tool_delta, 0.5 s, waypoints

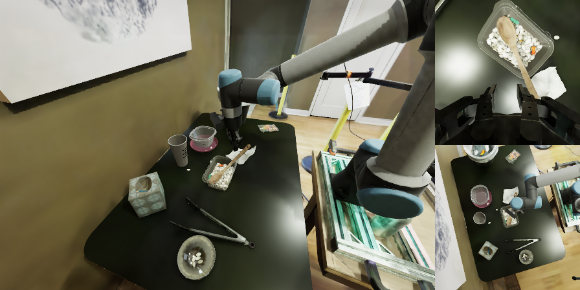R 63 419 546, 10 99 3, -29 0 96, 30. Camera 643, -1 61 79, 100 2 0

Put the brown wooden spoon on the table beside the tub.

R550523587495496450501
